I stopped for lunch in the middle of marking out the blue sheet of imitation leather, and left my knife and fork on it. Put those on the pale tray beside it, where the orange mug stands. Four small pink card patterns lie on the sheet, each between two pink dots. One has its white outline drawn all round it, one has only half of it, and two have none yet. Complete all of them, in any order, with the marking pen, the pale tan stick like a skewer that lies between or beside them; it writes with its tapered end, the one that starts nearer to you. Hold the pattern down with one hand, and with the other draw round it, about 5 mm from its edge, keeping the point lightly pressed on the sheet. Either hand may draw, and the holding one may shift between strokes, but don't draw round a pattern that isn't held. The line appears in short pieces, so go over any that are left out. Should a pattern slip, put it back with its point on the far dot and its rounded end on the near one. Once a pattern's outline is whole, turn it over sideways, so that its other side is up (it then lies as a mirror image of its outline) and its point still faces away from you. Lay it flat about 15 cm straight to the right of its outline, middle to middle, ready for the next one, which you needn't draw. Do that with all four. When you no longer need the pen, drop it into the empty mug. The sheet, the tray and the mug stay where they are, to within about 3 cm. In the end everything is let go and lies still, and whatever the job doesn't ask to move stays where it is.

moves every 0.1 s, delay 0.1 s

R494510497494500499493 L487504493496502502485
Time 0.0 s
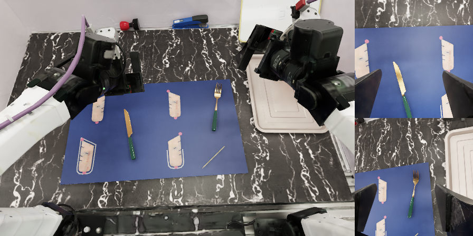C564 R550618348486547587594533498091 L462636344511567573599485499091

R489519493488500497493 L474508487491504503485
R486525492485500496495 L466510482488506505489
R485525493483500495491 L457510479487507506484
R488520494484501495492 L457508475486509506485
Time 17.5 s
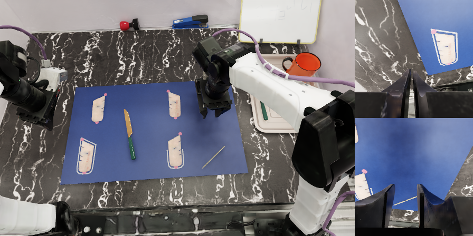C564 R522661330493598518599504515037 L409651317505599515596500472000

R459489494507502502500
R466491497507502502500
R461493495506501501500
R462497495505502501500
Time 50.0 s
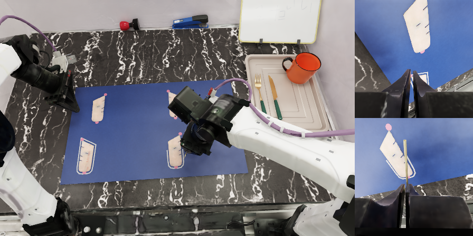C564 R506658303487594530591523465003 L421665340549587509587452490000

R463495531526478504498 L528506538499491470500
R463498530526478503498 L526509535499491472500
R464502529525478502498 L524511534500492475500
R466506527525479501498 L518505525501494481500
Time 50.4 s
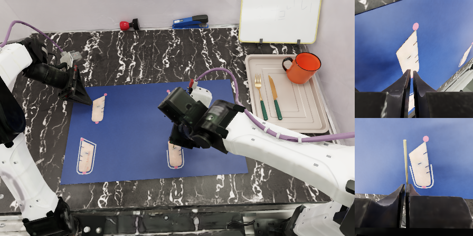C564 R495654310473584547594534494003 L427672351567573511574433500000

R466509527525479501498 L512498517502496487500
R465508526525479501498 L509490511503498491500
R463505527525478502498 L507487509504499493500
R462502527526478503498 L506489507503499494500
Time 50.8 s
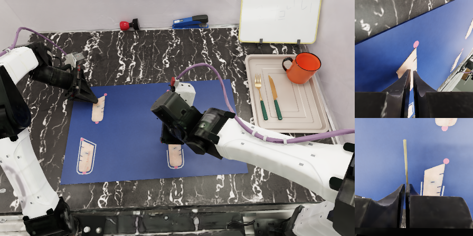C564 R487656315461574555592534519003 L429673353571570513570429501000

R462502526526478503498 L506490506503499494500
R461502523525478503498 L504492505502499495500
R459501521525477504498 L503494504502500497500
R458500520525476505498 L501496502
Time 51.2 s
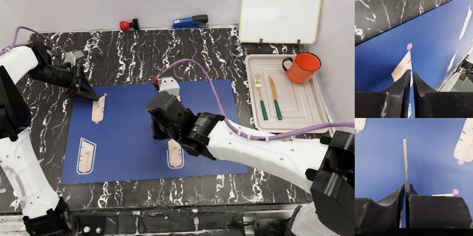C564 R479657321451564559587530539003 L430671354573567515567426500000

R459499519525476505498
R459498519525476505498
R460497519525476506498 L500501498
R460495520525476506498 L500502498
